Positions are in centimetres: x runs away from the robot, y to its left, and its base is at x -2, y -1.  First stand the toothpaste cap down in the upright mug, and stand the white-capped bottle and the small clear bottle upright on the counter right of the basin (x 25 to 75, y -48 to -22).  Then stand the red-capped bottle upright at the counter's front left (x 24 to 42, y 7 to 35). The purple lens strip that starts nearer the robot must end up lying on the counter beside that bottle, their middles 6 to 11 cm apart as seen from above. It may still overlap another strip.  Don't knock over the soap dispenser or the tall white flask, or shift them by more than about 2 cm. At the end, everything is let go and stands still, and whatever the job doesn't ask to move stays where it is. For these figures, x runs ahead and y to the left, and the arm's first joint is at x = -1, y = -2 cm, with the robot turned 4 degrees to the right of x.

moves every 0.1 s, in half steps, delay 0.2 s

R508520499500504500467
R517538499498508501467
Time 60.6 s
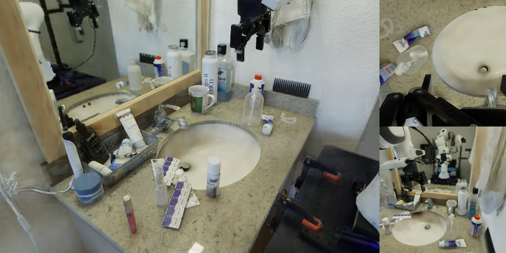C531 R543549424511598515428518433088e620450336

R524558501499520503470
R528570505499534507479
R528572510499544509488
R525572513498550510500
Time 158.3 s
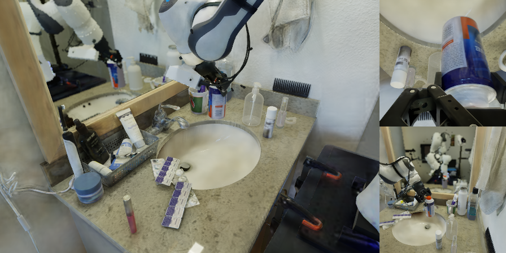C531 R523584441541583538432500573064e576461358

R498492397499490503490
R501492398500490504490
R501492398500490504490
R503492399500492504490
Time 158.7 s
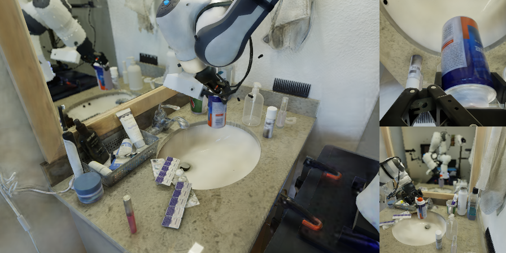C531 R521585426539583540427500569064e580458354

R503492399499490503490
R504492401501490502490
R502494402501490502490
R502496402501490502490
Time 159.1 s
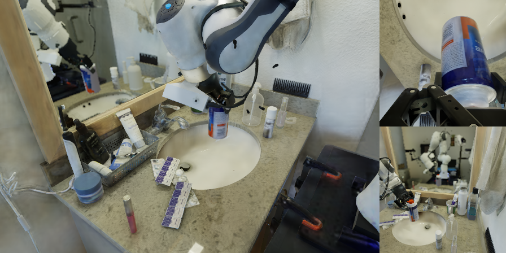C531 R521586413536583542424500565064e585456351

R501496404501490502490
R501498404501490502490
R499498405502490504490
R497500406502490504490
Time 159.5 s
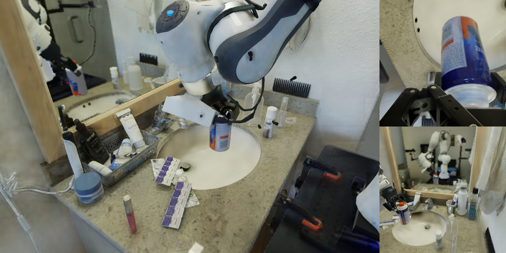C531 R521587397533583544420501559064e588454348

R496502406501490502490
R494502407501492502490
R489506407499492503490
R487508406499492503490
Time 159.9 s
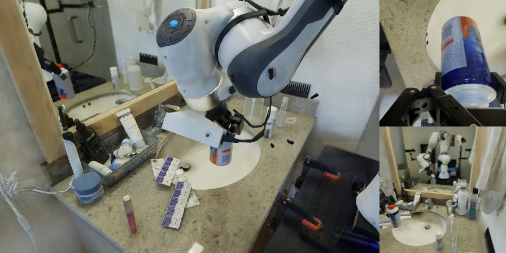C531 R520589385530583547416500554064e589454345

R483512403498494501490
R481518402498496501490
R475524404
R470532407497500499490
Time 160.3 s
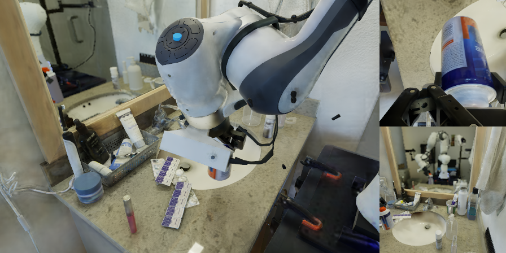C531 R518590372526583549412499548064e589454342

R462536410
R456540415
R460532435
R463536444497504499490
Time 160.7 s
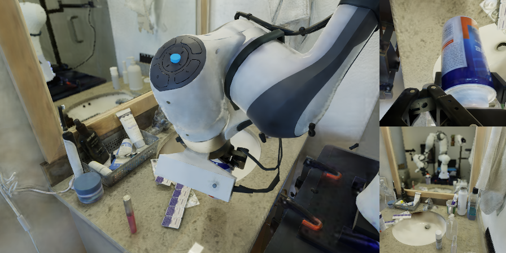C531 R515594358524583550411498545064e584455339

R467536451
R470534454497506499490
R473532457496506500490
R476532464496506500490
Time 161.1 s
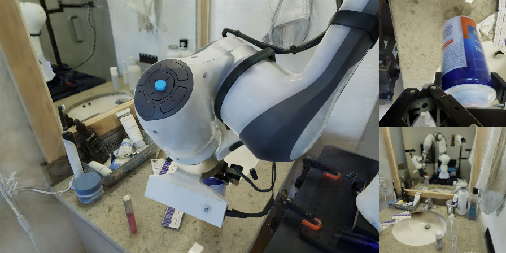C531 R512598353524583551410498544064e579458336

R481532471496506500490
R483532475496506500490
R483532475494506500490
R483532475494506500490
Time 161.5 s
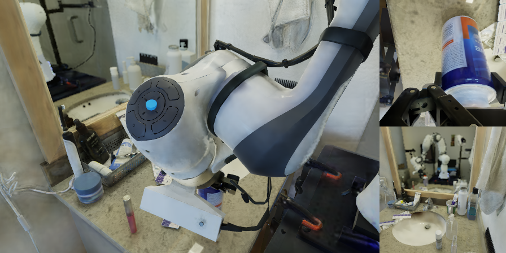C531 R510601351524582552410499544064e575460334

R483532475494506502490
R485528474494506502490
R486522476494506502490
R486518476493504503490
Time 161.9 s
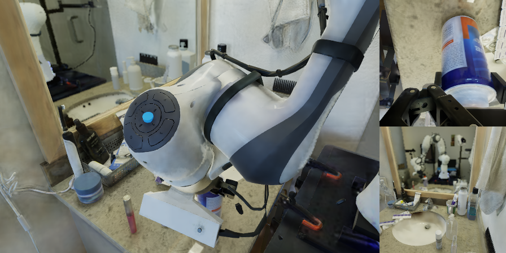C531 R510604350525582552411499545064e573461334

R486514478493504503490
R486512478493504503490
R487510479494504502490
R487510479494504502490
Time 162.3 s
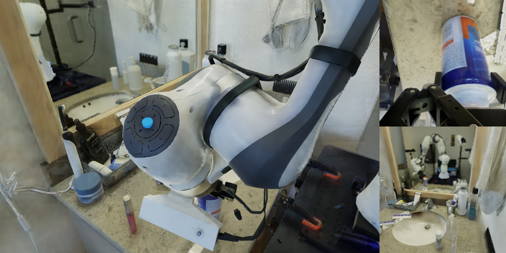C531 R510605350525582552411499545064e572462333

R490510480494504502490
R492510486496504502490
R497510493
R499510498
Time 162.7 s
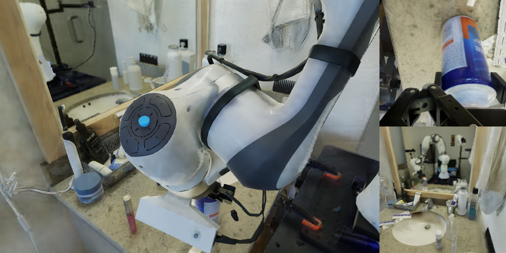C531 R508605348525583550411499546064e572462333

R502510499
R502510499
R502510499
R502508499499502498524
R502508499499502498524
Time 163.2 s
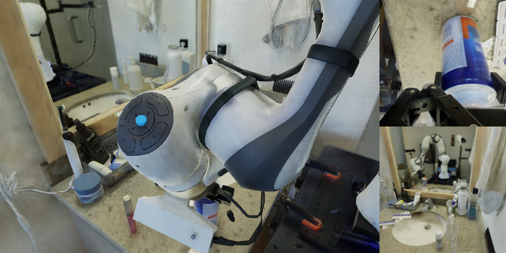C531 R508605347525583549411499546064e571462333

R502508499499500498524
R501506502500500500517
R502502504500500500509
R500496504
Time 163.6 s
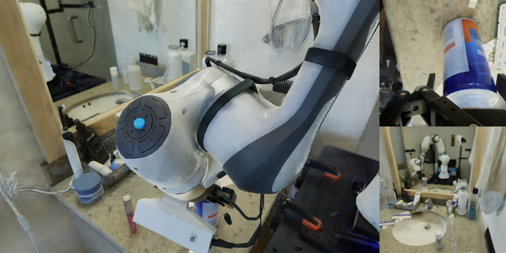C531 R508607347526583549412500547088e570463333

R500494504
R499494503
R501494502
R501494502
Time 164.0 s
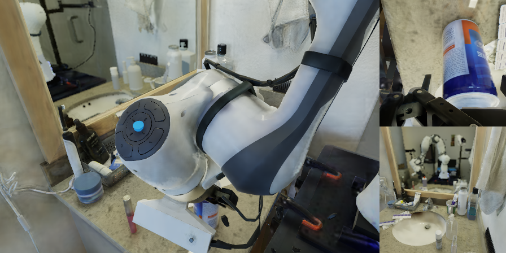C531 R508607347526583549412500547088e570463333

R503494501
R503494501
R498474494
R495456487
R492420482
R494392476
R499370477
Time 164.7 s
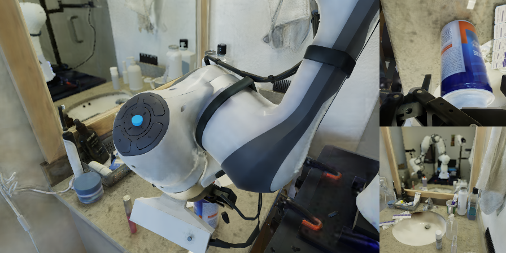C531 R506604346524584549412498547088e573461333

R502360478
R508368482
R511382485500498494500
R513424490500498494500
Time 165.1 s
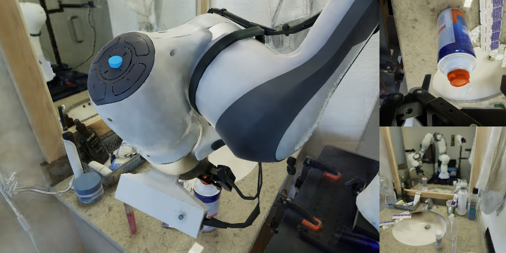C531 R504587343523584549412497547088e580458335

R514460492499498492500
R515486494499498492500
R513498495499498492500
R513500495499500492500
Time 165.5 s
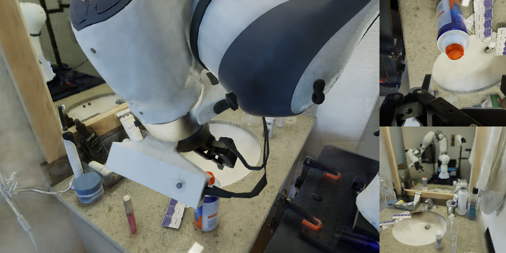C531 R504575343522584549412496547088e587455336

R513500495499500492500
R509498496500500494500
R503498497
R500498500
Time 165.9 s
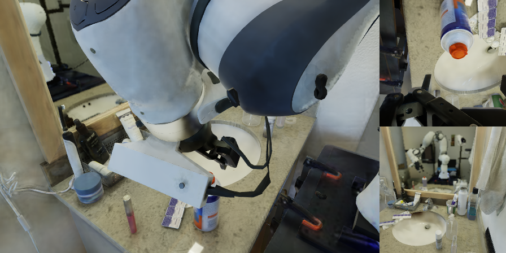C531 R506575342525584549412499547088e587454336

hold
R496500502
hold
hold
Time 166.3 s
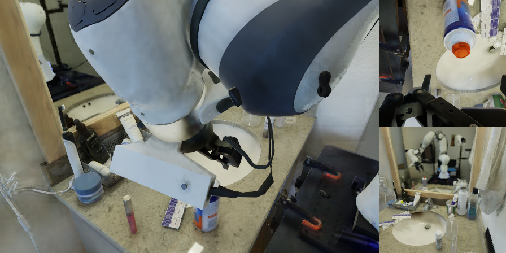C531 R506575342525584549412500547088e587454336

hold
hold
hold
hold
hold
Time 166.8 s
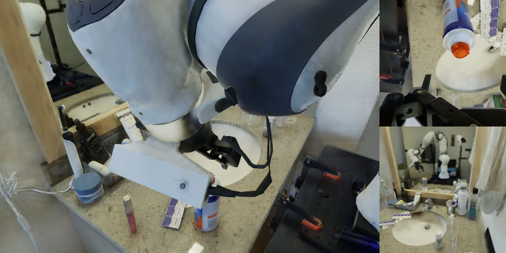C531 R505575342525584549412500547088e587455336

hold
hold
hold
hold
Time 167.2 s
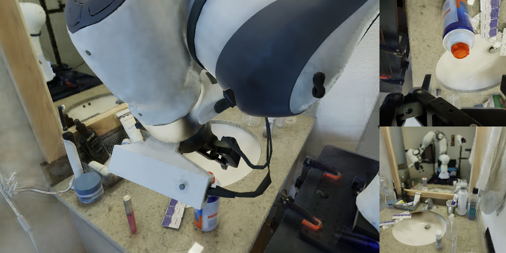C531 R505575342525584549412500547088e587455336

hold
hold
hold
hold
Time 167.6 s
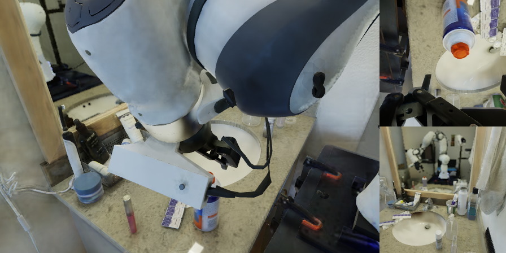C531 R505575342525584549412500547088e587455336

hold
hold
hold
hold
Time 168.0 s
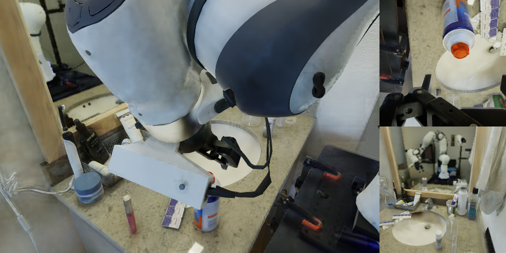C531 R505575342525584549412500547088e587455336

done
